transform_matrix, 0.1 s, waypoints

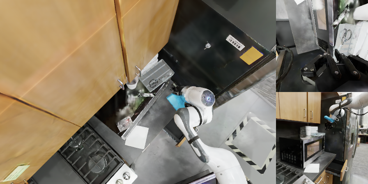R 684 -19 405, 44 14 -89, 83 33 46, 22. Camera 437 300 1589, 26 -10 -96, -37 -93 0
matrix: -0.353 0.827 0.437 0.684 0.935 0.325 0.139 -0.019 -0.027 0.458 -0.889 0.405; gripper: 0.022

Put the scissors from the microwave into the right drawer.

matrix: -0.326 0.848 0.418 0.728 0.945 0.292 0.146 0.016 0.002 0.443 -0.897 0.405; gripper: 0.021
